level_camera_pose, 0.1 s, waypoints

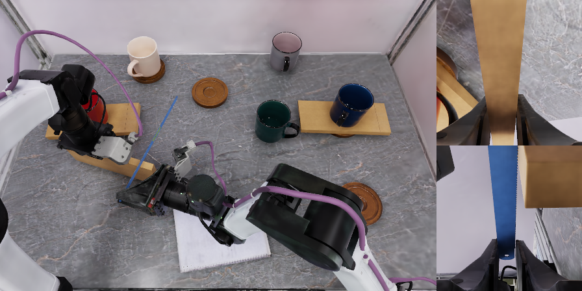R -205 614 224, -94 3 35, 3 100 -1, 12. L -325 633 347, -2 100 2, -31 1 -95, 16. Camera 718, 0 87 49, 100 1 0
R449654306406503535503600499012 L419658337498600502469501405016

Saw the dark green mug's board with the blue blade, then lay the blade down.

R444653290405502532501600498000 L418660336497600501471500404000
